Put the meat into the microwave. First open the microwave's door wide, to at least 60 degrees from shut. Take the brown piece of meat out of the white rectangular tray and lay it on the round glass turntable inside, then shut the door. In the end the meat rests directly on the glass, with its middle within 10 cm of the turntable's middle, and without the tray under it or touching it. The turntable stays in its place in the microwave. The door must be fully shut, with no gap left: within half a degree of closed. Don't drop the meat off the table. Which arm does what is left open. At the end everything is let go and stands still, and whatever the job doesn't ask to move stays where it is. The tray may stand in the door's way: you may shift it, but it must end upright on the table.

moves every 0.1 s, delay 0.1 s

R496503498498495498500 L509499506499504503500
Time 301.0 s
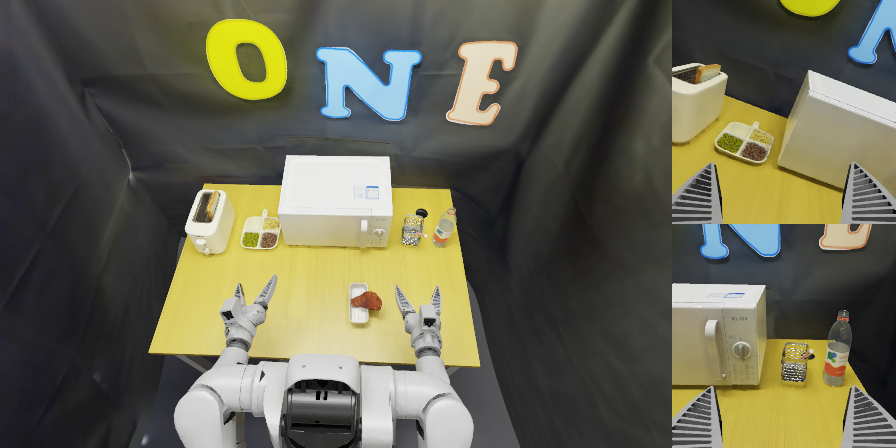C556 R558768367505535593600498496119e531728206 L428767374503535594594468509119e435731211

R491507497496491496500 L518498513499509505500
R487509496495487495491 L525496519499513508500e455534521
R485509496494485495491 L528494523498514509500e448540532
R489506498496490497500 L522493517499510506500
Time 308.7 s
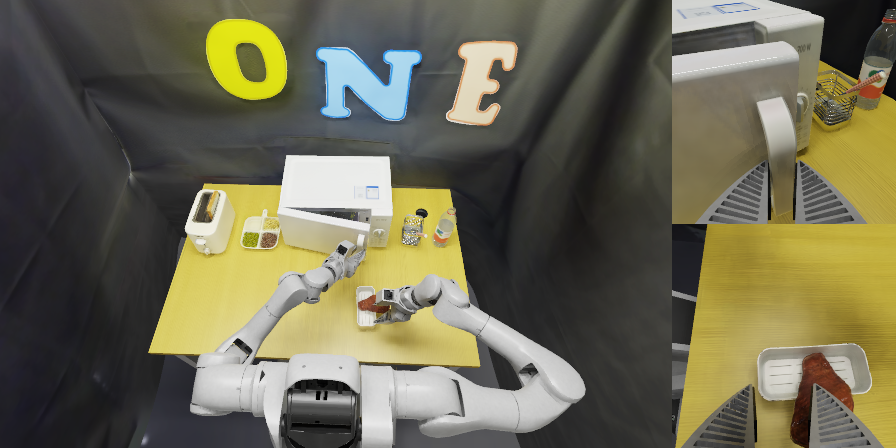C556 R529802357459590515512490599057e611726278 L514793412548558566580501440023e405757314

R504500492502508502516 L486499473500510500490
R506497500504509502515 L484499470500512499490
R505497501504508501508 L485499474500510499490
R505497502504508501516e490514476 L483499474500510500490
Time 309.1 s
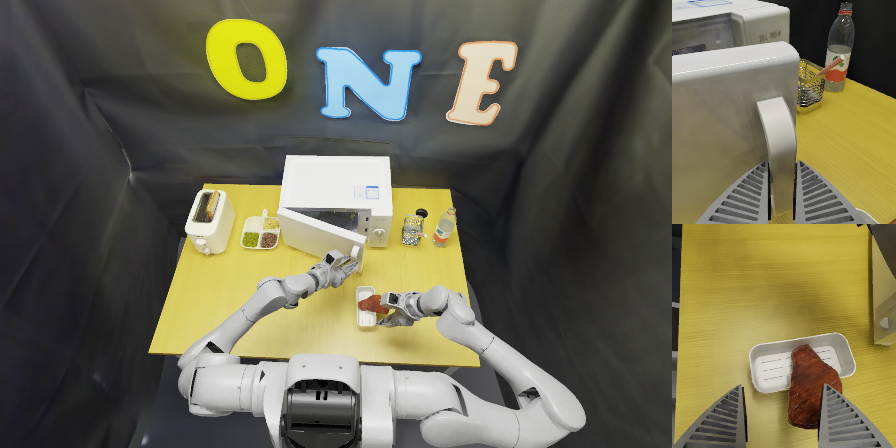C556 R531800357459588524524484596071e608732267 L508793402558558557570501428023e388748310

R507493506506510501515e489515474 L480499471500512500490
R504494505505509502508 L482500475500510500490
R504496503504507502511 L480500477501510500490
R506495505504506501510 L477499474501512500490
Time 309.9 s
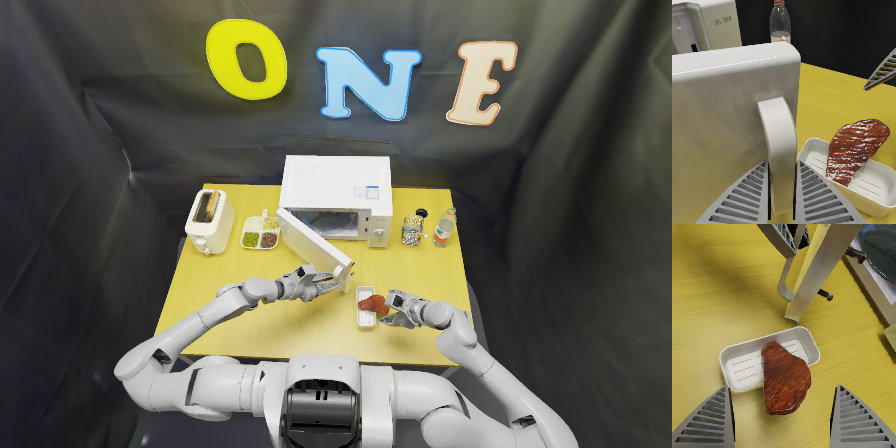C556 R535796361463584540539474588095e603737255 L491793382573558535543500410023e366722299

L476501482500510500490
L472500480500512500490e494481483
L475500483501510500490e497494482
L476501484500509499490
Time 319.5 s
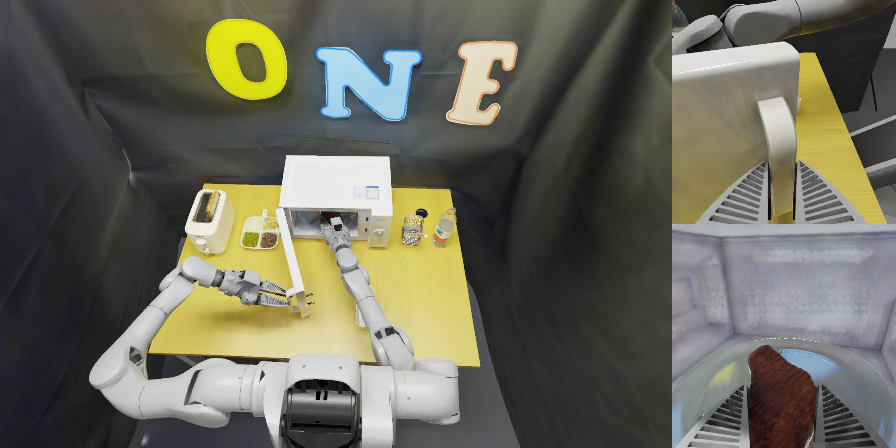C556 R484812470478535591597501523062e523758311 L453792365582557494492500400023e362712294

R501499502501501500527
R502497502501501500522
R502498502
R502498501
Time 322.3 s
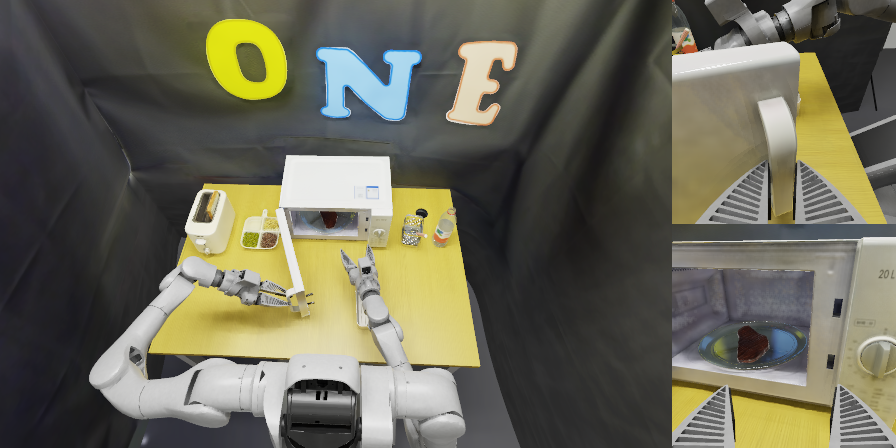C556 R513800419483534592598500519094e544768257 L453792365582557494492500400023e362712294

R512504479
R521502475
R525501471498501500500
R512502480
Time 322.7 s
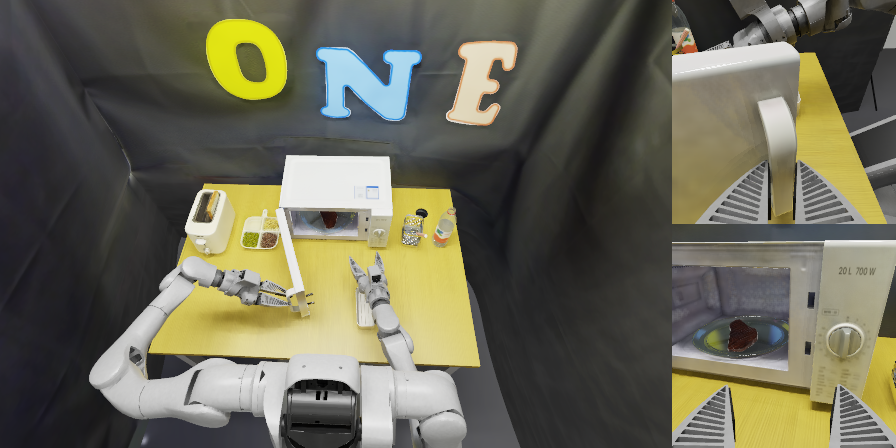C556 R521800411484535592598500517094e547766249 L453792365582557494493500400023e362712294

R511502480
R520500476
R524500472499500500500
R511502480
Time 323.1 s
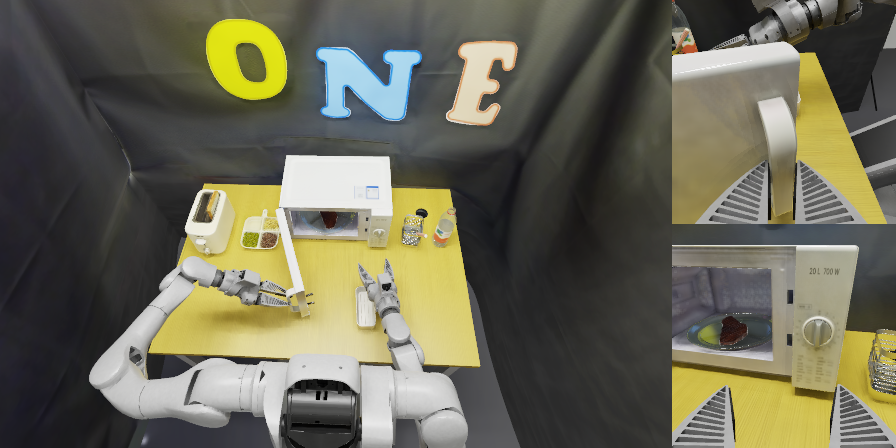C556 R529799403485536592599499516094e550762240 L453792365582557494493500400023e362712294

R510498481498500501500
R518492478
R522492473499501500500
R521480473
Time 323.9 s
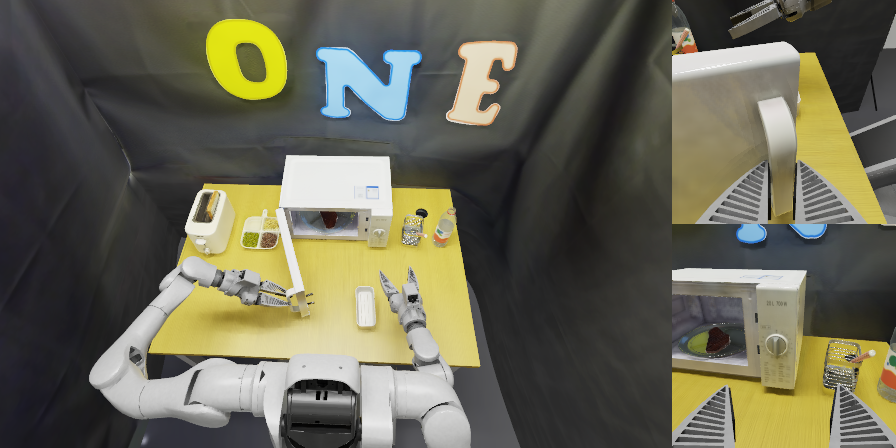C556 R546779388488536593599499513094e555752225 L453792365582557494493500400023e362712294

R497498494e495499497
R496504497e494501499
R498502498
R497502498
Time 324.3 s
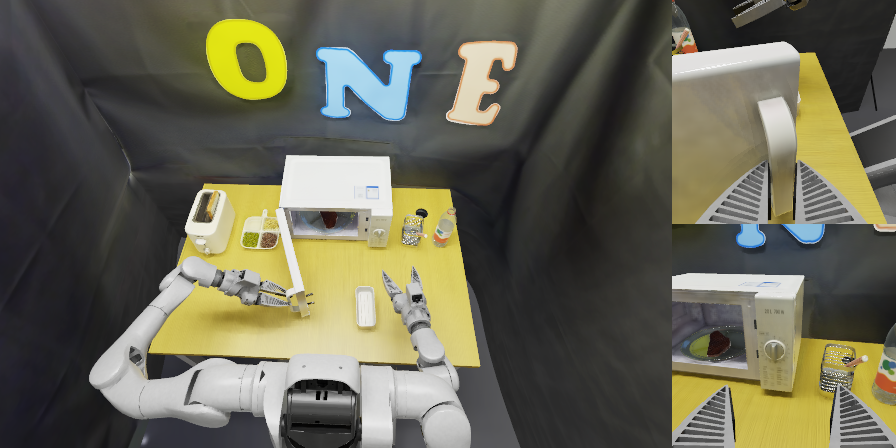C556 R546778387487537592599500513094e554751224 L453792365582557494493500400023e362712294

R497502498
R498501499
hold
hold
hold
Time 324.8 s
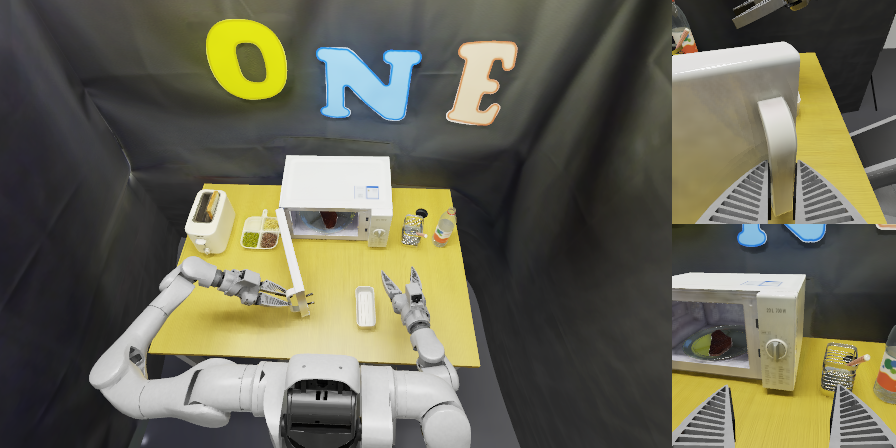C556 R545779387487537592599500514094e554751224 L453792365582557494493500400023e362712293

hold
L509499502500497500490
L517499504500494500490
L526500507500490500490
L532500509500488500490
L524500506500491500490
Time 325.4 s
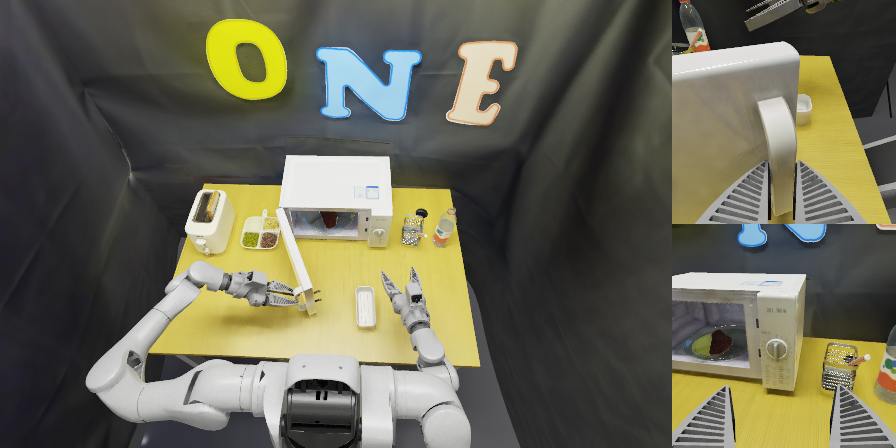C556 R545779387487537592599500514094e554751224 L463792367582557504505500400023e362713291

L523500508500491500490e503519488
L530499513500489500490e505526488
L531499513500488500490
L529499515500488500490
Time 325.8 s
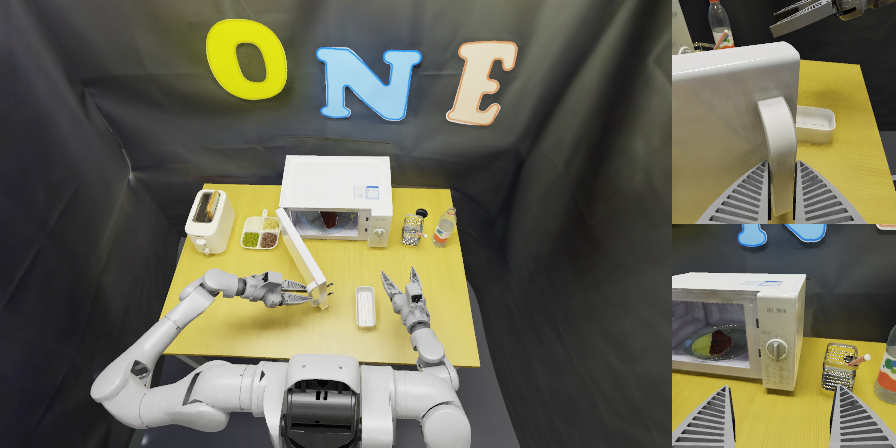C556 R545779387487537592599500514094e554751224 L473793371580558516519500402023e363719288

L531499517500488500490
L528499517500489500490
L526498519500489500490
L528498522500488500490
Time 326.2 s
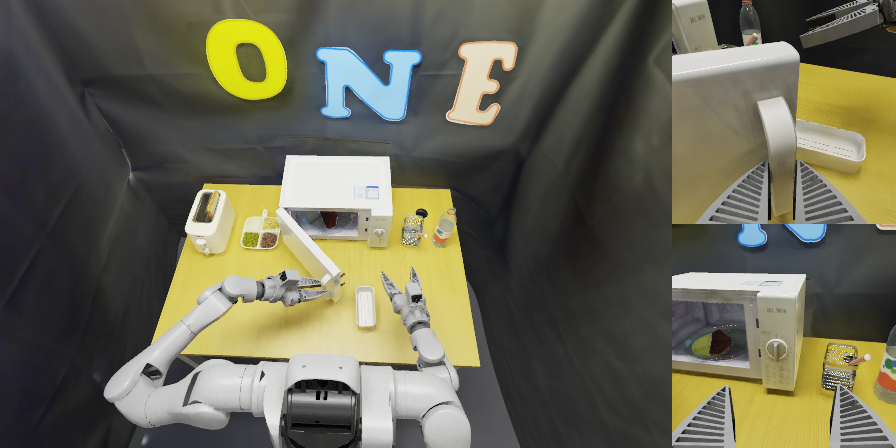C556 R545779387487537592599500514094e554751224 L486793378576557530536500407023e366728290

L526498521500488500490
L524498522500488500490
L525498525500488500490
L523498524500489500490
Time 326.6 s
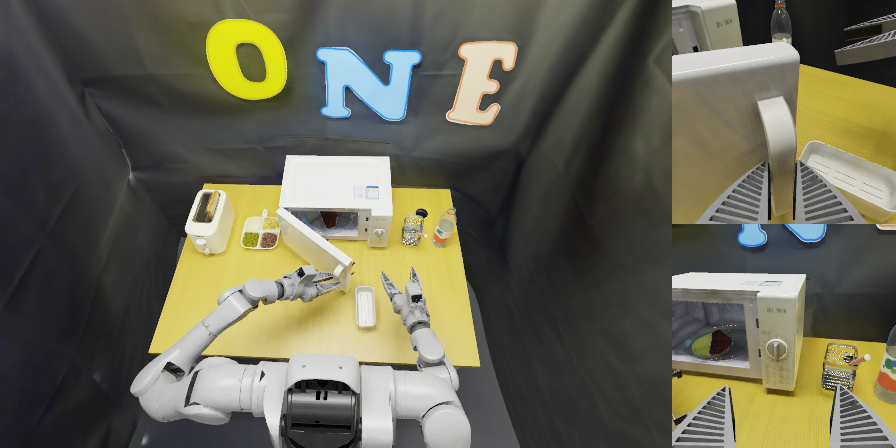C556 R545779387487537592599500514094e554751224 L496793387570557543552501414023e375741295

L522498525500488500490
L522498528500488500490
L520498526500489500490
L519498528500488500490
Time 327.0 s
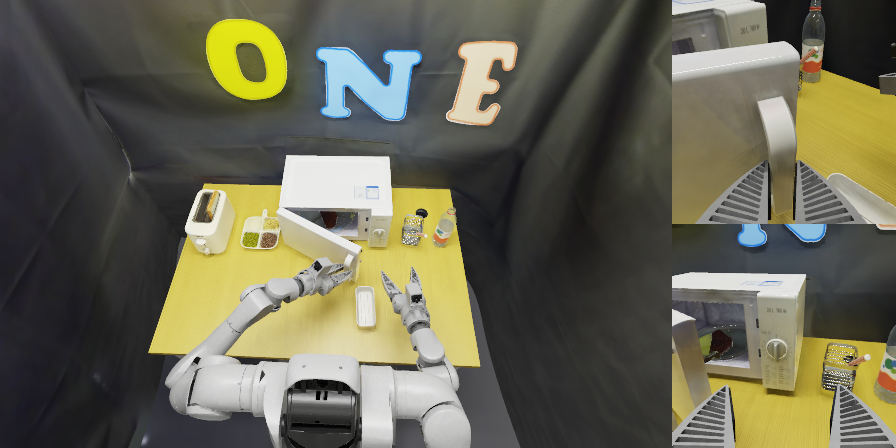C556 R545779387487537592599500514094e554751224 L504793396563558552564501423023e387752300

L519498531500488500490
L517498529500489499490
L515498530500488499490
L515499532500487500490
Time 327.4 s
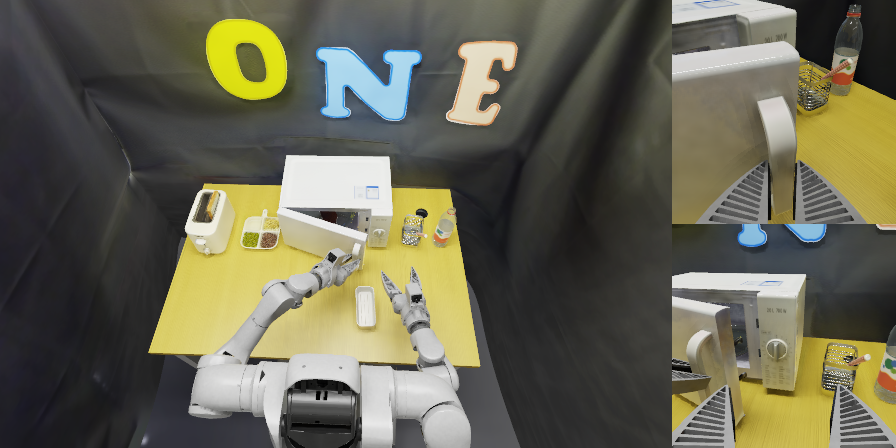C556 R545779387487537592599500514094e554751224 L512793409552557564577500437023e407761307

L513498530500489500490e536505518
L512498531500489500490e533501518
L510498535500488500490
L508498525500491500490
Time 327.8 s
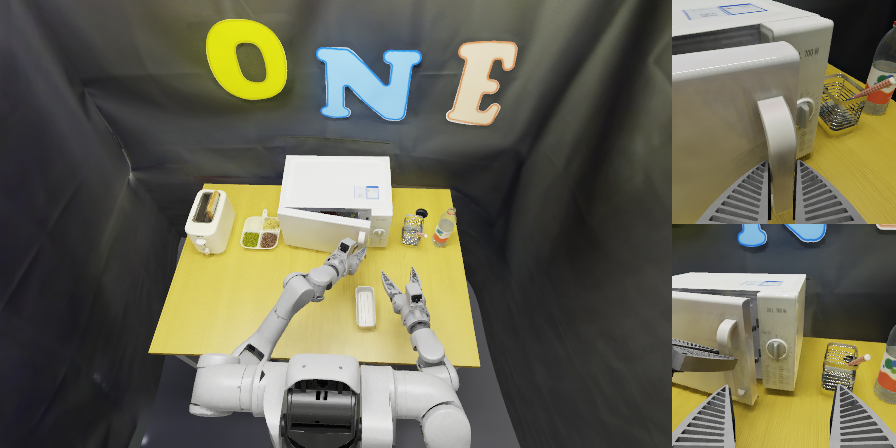C556 R545779387487537592599500514094e554751224 L517793421541558570586501449023e420763311

L506498517500493500490
L504499517500494500490
L504499514500495499490e509496509
L503499509501497499490
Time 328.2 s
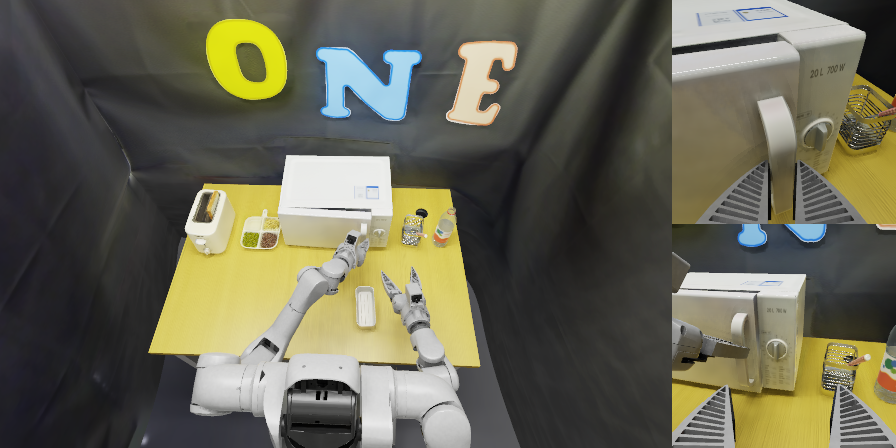C556 R545779387487537592599500514094e554751224 L519793429533558575591501459023e429763315

L501499505
L501499502
L501499501500500500522
L500499500500500500522
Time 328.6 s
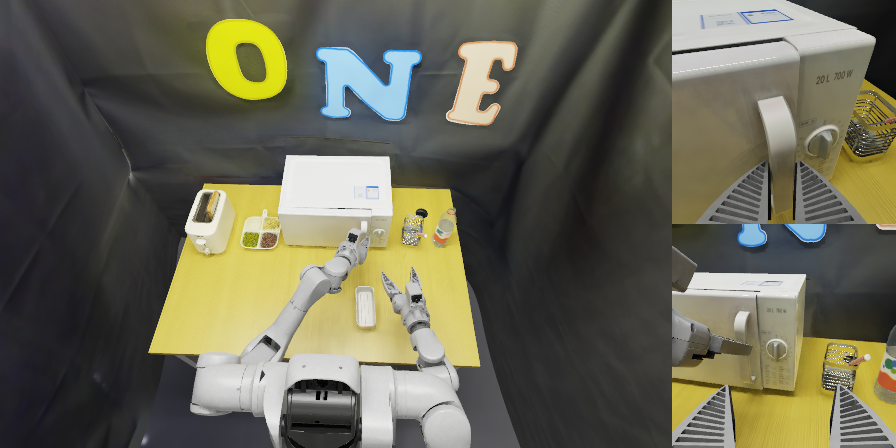C556 R545779387487537592599500514094e554751224 L519793430532557575592501460023e430762316

L500499500500500500520
hold
hold
hold
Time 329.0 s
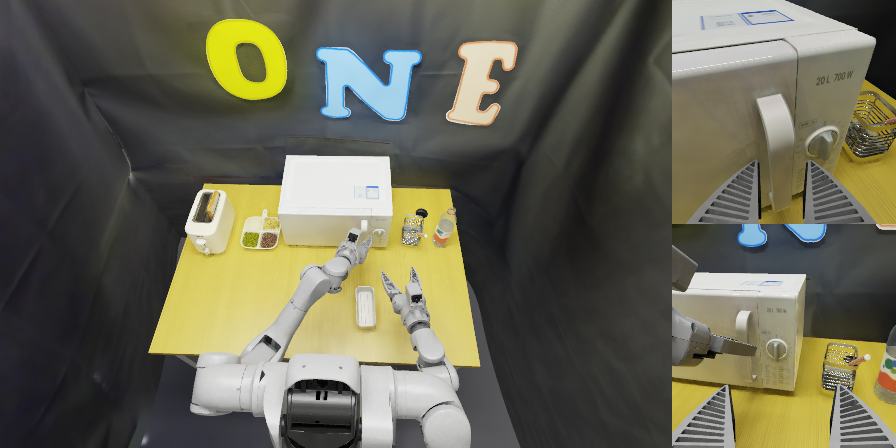C556 R545779387487537592599500514094e554751224 L519793431532557575592501460043e430762315

hold
L497493491500500500507
L494487482500500500507
L491481473500501500515
L489477468501501499512
L489472468504503498517e477506482
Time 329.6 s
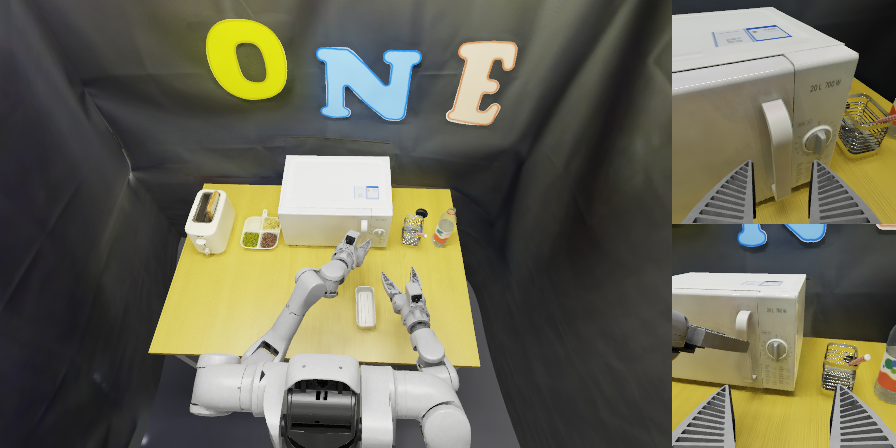C556 R545779387487537592599500514094e554751224 L516783422533556576591501460058e427764311

L490471469506506497513e464502483
L486472477508506498516
L489474479508506497511
L494487488504503498505
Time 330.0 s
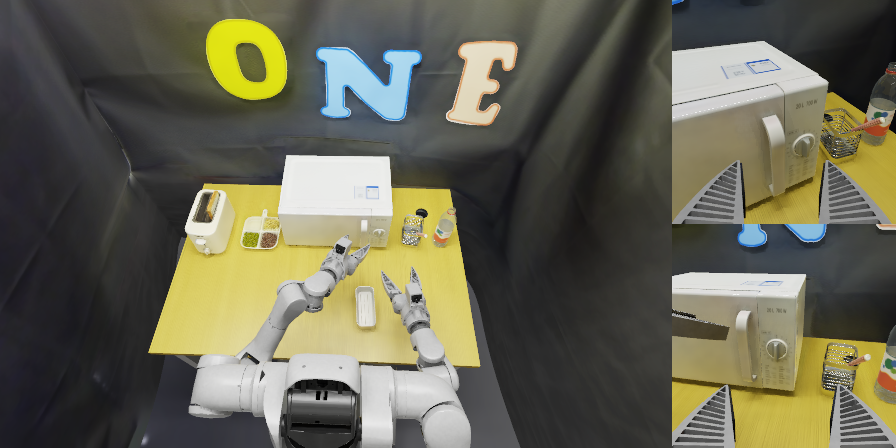C556 R545779387487537592599500514094e554751224 L512771412542546578588501452078e417765306

L497499496
Le495498502
Le495498502
hold
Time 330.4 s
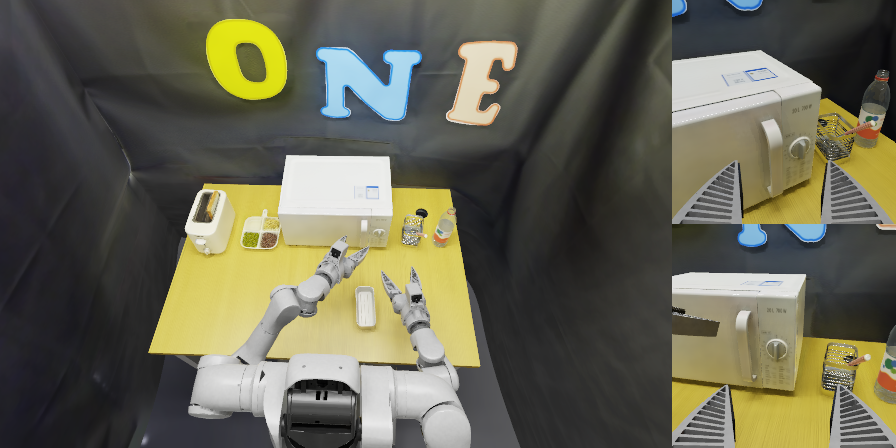C556 R545779387487537592599500514094e554751224 L511770410543546578587501451078e413765304

hold
hold
hold
hold
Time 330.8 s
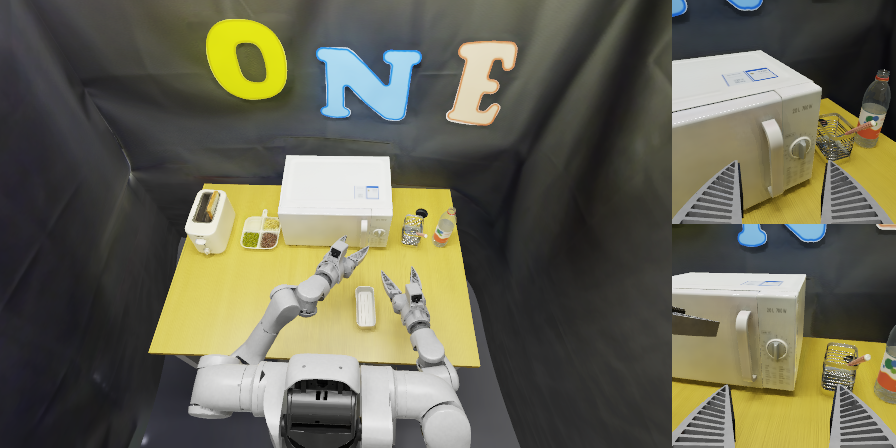C556 R545779387487537592599500514094e554751224 L511770410543546578587501451078e412764304

hold
hold
hold
hold
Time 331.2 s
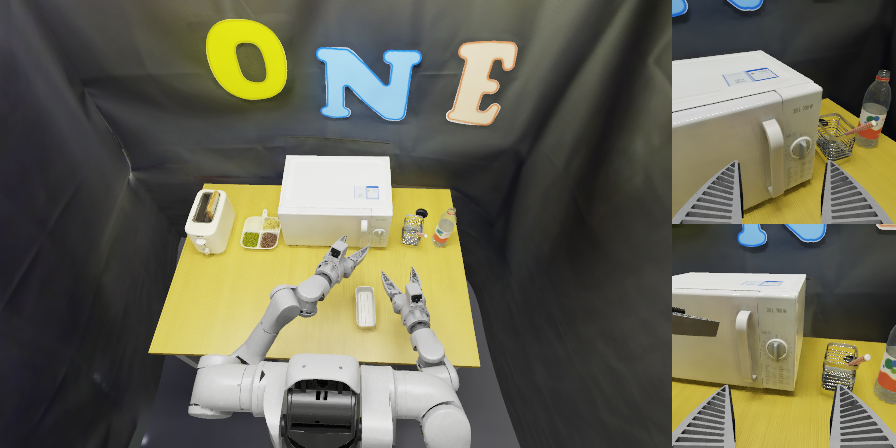C556 R545779387487537592599500514094e554751224 L511770410543546578587501452078e412764304

hold
hold
hold
hold
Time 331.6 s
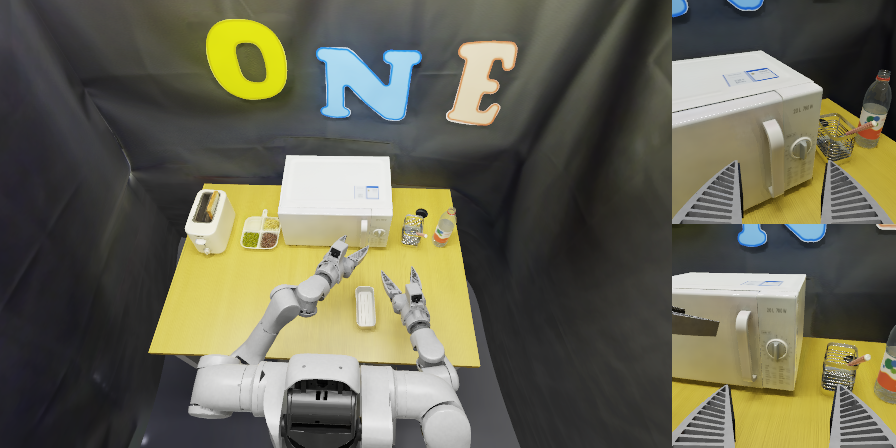C556 R545779387487537592599500514094e554751224 L511770411543546578587501452078e412764304

hold
hold
hold
hold
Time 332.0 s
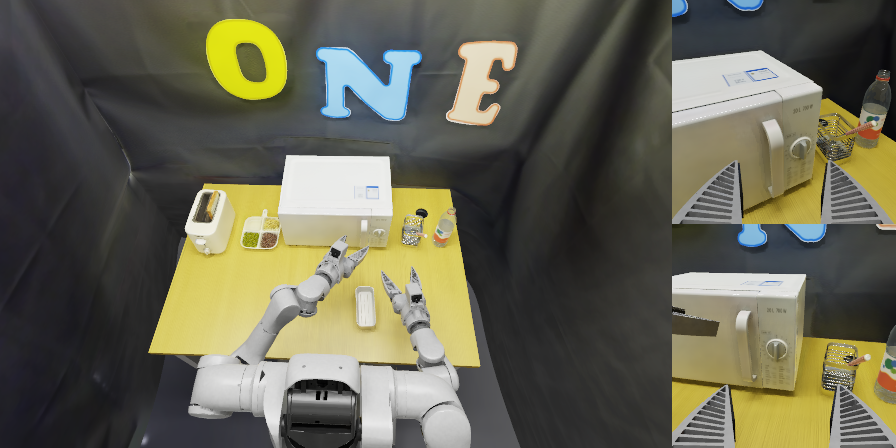C556 R545779387487537592599500514094e554751224 L511770410543546578587501452078e412764304

done
